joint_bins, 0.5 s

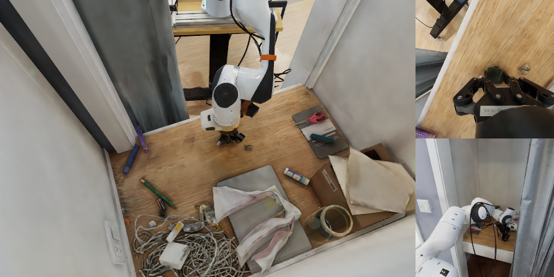R joints 15 59 -25 -75 31 121 24, 703 -23 14, -11 9 -99, 67 75 -1, 47. Camera 1199 -128 993, -45 2 -89, 6 100 0

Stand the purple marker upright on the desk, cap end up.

128 127 129 126 129 128 125 195
